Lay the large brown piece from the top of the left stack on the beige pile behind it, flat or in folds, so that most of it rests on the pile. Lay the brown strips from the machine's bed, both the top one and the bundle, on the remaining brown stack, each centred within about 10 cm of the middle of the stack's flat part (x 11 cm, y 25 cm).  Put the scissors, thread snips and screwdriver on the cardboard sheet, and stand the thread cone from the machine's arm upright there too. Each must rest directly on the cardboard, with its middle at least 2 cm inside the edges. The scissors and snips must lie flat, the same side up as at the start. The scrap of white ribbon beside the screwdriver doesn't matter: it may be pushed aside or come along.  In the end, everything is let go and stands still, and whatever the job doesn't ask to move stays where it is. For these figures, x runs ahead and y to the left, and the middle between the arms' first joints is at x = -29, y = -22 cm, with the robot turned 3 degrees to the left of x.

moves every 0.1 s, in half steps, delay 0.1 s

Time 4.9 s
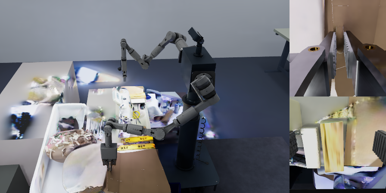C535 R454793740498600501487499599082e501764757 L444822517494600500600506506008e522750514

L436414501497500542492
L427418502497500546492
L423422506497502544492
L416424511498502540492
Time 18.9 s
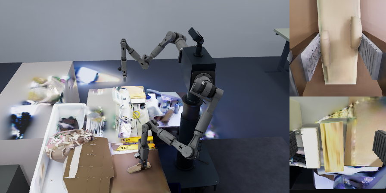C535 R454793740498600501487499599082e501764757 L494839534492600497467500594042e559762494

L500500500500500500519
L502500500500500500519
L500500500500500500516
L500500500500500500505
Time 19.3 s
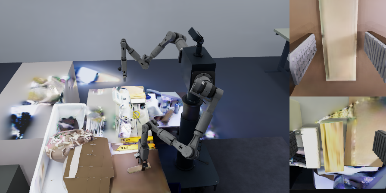C535 R454793740498600501487499599082e501764757 L494840534492600497467500594060e559762494

hold
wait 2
L500492500
L500482500
L500462500
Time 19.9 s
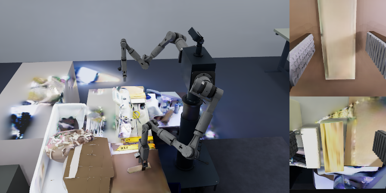C535 R454793740498600501487499599082e501764757 L495838535493600497468500595060e559762493

L498448500
L496440502
L496436502
L496452500
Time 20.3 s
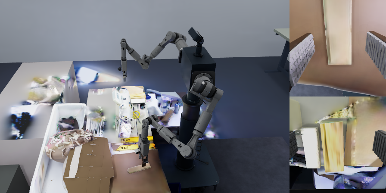C535 R454793740498600501487499599082e501764757 L495826535493600497467500595060e556759492

L496470500e496502504
L500486500e499506506
L500496504
hold
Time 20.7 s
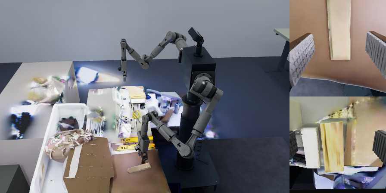C535 R454793740498600501487499599082e500764757 L494822534492600497467500594060e555758492

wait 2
R504488498500500500493
R507474495500502498493
R511448477500504498495
R514428461498504496500
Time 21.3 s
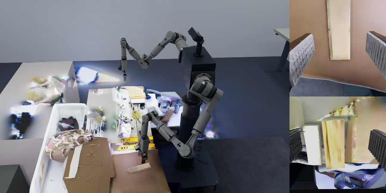C535 R456787738500600501488499599073e498761753 L494822534492600497467500594060e555758492

R513434421498502504500
R512448389499502510500
R513470367499500512500e496486413
R510488358498500514500e508492410
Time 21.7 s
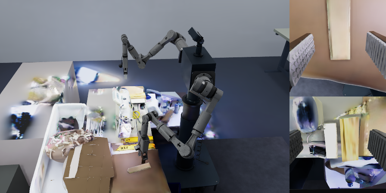C535 R458777721496600500491499600074e493756742 L494822534492600497467500594060e555758492

R510494356498500514500
R510494356497500512500
R510496356499500512500
R512496354499500512500
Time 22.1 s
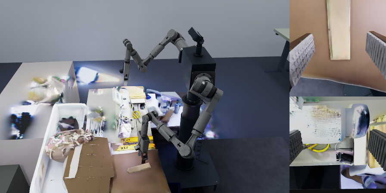C535 R459775688484599500494499600074e497753720 L494822534492600497467500594060e555758492

R514496355499500512500e523476420
R514496355499500512500e518468430
R512498358499500512500
R512498358499500512500
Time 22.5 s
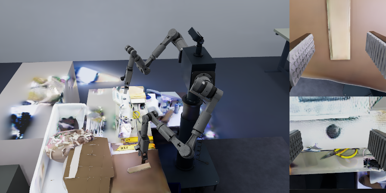C535 R461775658475597499495500600074e502748703 L494822534492600497467500594060e555758492

R512502375501498510500
R512504393501498506500e507454454
R510504429e490460481
R500500462502500504500
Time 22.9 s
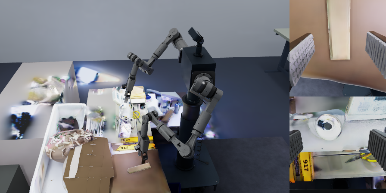C535 R464776635470595498494500600074e506741692 L494822534492600497467500594060e555758492

R500500482
R500500496e494496503
Re491498507
hold
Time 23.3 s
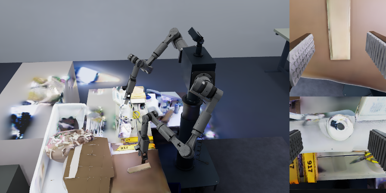C535 R463776633469595498494500600074e506739691 L494822534492600497467500594060e555758492

hold
hold
R498510502
R493518505
R489532507e479506528
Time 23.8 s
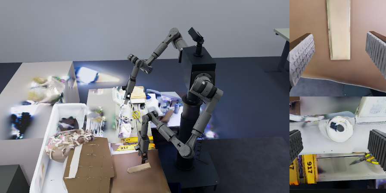C535 R463777633469595498494500600074e505739692 L494822534492600497467500594060e555758492

R485544506e474506535
R481544508
R486540502
R492530501
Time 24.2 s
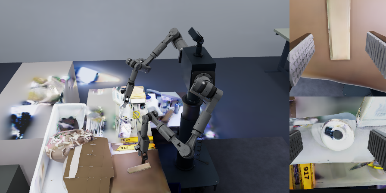C535 R460786633469595498494500600074e502740697 L494822534492600497467500594060e555758492

R494522501e477492522
R498510502e478486520
R493500505
hold
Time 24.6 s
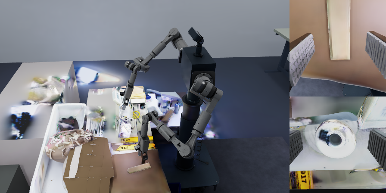C535 R458789634469595499495499600074e500740699 L494822534492600497467500594060e555758492

hold
hold
R500500502500500500466
R500500500500500500466
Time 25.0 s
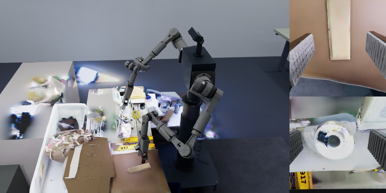C535 R458789634469595499495499600066e500740699 L494822534492600497467500594060e555758492

R500500500500500500474
R500500502500500500493
R500500500498500500493
R500500500500500500493
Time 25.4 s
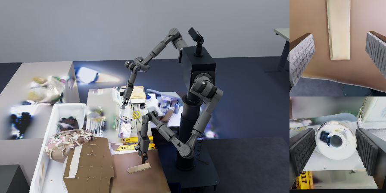C535 R459789634469595499495500600047e500740699 L494822534492600497467500594060e555758492

hold
hold
R502486500
R502474500
R503456510
